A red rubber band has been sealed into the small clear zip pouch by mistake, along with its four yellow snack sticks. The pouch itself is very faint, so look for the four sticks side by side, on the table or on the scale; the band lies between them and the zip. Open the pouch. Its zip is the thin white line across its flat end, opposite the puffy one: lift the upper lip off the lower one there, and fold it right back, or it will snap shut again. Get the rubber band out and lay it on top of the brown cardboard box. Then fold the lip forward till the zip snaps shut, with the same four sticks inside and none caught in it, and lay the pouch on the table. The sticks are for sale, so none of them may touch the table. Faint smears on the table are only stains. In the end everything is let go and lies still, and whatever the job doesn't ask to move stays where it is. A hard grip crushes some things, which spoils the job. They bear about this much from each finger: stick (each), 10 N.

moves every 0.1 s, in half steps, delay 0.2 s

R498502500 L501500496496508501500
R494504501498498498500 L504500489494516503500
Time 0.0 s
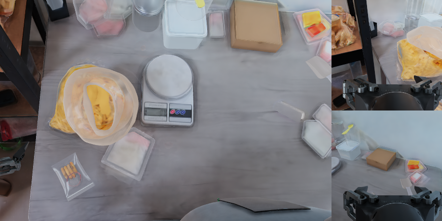C570 R660651307467558574591499542103e661623166 L435687295525556579595502468104e469664168

R487506504498494498500e518452501 L507502479489532506500e411432481
R483510505495490497500e525436504 L509504470483542507500e384404483
R480518503493488495489 L510512466480548514500
R477516508493488495489 L516514465480550514500
R471518509493486495486e533450525 L519512470482552515494e401406527
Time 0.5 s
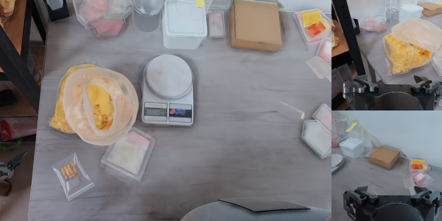C570 R657653308464560571588498547102e664616167 L438687291541564565583503444104e452652167

R469520509491484495492e535440528 L520512474485552517494e406398532
R471522509491486495489 L522516472485552517494
R471518511493486495492 L524514474487552516500
R471520509493484495489e531462537 L525514478489552520500e440422551
R469520509491484495492e531456541 L527514479492552522500e444414552
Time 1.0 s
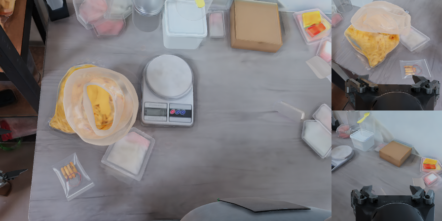C570 R649657311458566562582498558083e672607174 L444690283554578531546503411098e430631176

R473520509491486493489 L529516481493552521495
R471518511493486493492 L530516483495552521500
R473518509493486495489 L532516484498554523495
R473516509491486495492e524476545 L532514486500554522500e471444556
R479514508493488497491e519476539 L533516488503554520500e477446555
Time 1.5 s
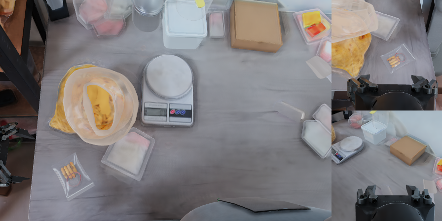C570 R641662313453572552573498569067e679601184 L450693279544590502499503400093e418616190

R483512507495490497494 L531518489503554520500
R490510504496494499500 L533518490505554515500
R492506503 L535518494506556513500
L534522494503556508495
L534522496500558502495
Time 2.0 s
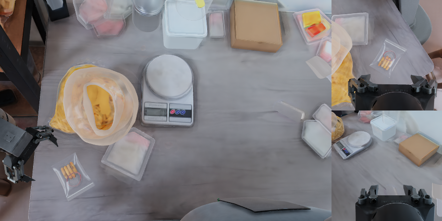C570 R636665315451575544566499575057e683598193 L456698277524596488451502413091e413606204

L527526502500552502500
L525528504500546500500
L521524503498532500500
L513518502498516500500
L504510501500506500500
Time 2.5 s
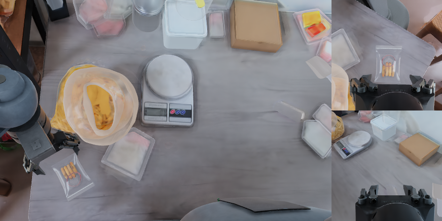C570 R636665315451575544566500575057e683598193 L463704278515597481417502444087e411600219

L500504500
hold
hold
L502514498500498500495
L502526498500494500495
L503538493498494500494
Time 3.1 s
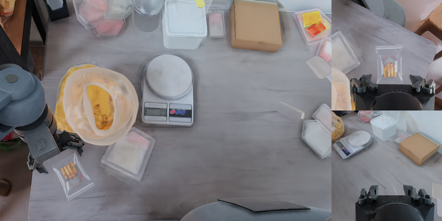C570 R636665315451575544566500575057e683598193 L465706278514597480415501448086e411599223

L503546493500494500500
L503536491
L501524492
L502512498498500500460
L500504498498500500460
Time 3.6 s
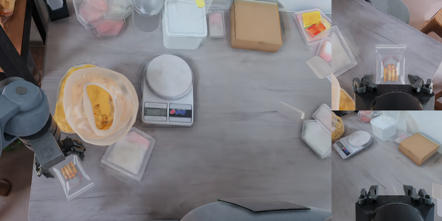C570 R636665315451575544566500575057e683598193 L466715277515597481417502444080e411599226

L498500502500500500460
L498500500500500500460
L498500500500500500460
L498500500500500500460
R492504501500498498500 L500494500
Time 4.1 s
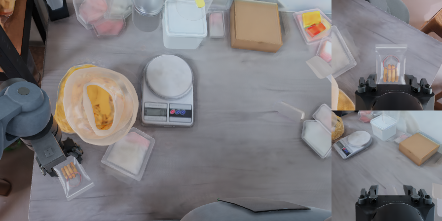C570 R636665315451575544566500575057e683598194 L466716277515597480417501445061e411599227

R483510505500496498500 L502488498
R463524508500490500500 L514476485
R451536512500486500500 L524466476
R447546513500484500500 L551458465
R447552513500484500500 L569454462
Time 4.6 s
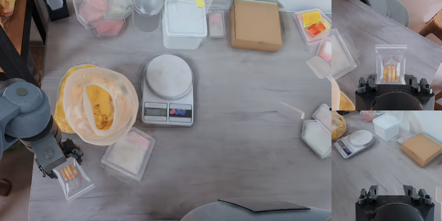C570 R631669317450576542563499578057e685598198 L467713275514597480417501444061e411599225

R449556513500484500500 L594452468
R450556515500484502500 L610454477502500500490
R452556514503484506500 L621462498502494500490
R454556514503484508500 L626470511500488498490
R456558514506484511500 L620480528500484500490
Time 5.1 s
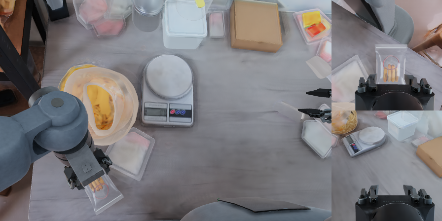C570 R617682321443574535551499586057e689598214 L488702268515597481419501441061e412598232

R454558514509484515500 L617486541502480500490e560468650
R457560511505486517500 L613492554502478500490e570478640
R456560514505486519500 L606496565500478502490
R458560515507486517500 L605504571500478502490
R460560513505488515500 L604510578502476500490
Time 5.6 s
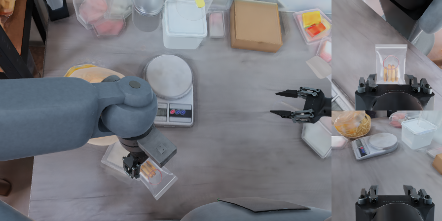C570 R603696325428563530537499593057e689600233 L520697277519597484432501427061e425591267

R466550514504492513500e479502593 L600512585502476500490
R472546513504496510500e476496587 L594514589500476500490
R486528513 L590518598500476500490e586506566
R489514508 L584522603502474500490e589500558
R497504505 L571524610502474502490
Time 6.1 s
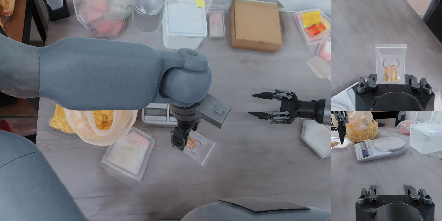C570 R593708327419552526530499595057e685602254 L546700297522597488449501414061e446596291

L565526609500476500490
Re494486515 L556530602502478500490
Re495486517 L548532593502482500490e574502528
R498496502 L539534576500488500490e571492524
R498496502 L527530575502494502490
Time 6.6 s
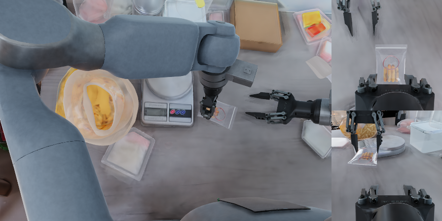C570 R592710328419552526530499595057e684602258 L564706322524597493467501406061e466600302

L517530554
L510530533
L504524513
L503516506e515496504
L502508500e511490502
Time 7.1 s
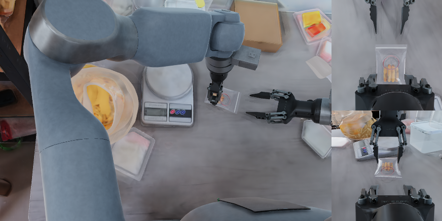C570 R592710328419552526530499595057e684601259 L570714335524597494471501404061e478601306

Re497494509
Re497494509
hold
hold
hold
